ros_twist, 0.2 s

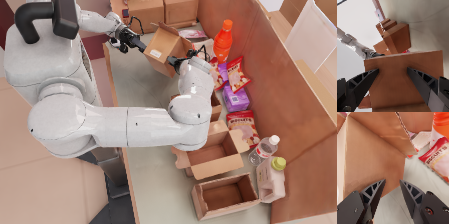R 398 184 207, -2 78 -62, 76 -40 -51, 37. L 299 294 215, 56 -82 -10, 36 34 -87, 82. Camera 159 -496 993, 15 49 -86, 96 -28 0

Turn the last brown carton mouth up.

right_twist: {linear: {x: -0.013, y: 0.002, z: -0.013}, angular: {x: -0.02, y: -0.02, z: -0.05}}
right_gripper: {position: 0.039}
left_twist: {linear: {x: -0.009, y: 0.006, z: -0.013}, angular: {x: 0.21, y: -0.19, z: -0.14}}
left_gripper: {position: 0.082}
